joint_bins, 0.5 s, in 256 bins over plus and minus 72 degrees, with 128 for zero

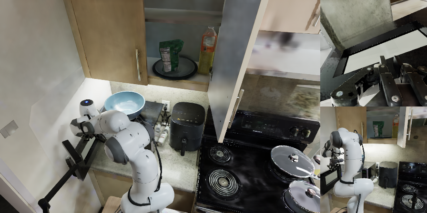R joints 27 5 26 -117 3 135 -18, 361 508 260, 6 23 -97, -94 33 3, 20. Camera -416 -141 1236, 77 15 -62, 19 -98 0

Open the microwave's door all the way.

129 132 129 133 126 126 122 60
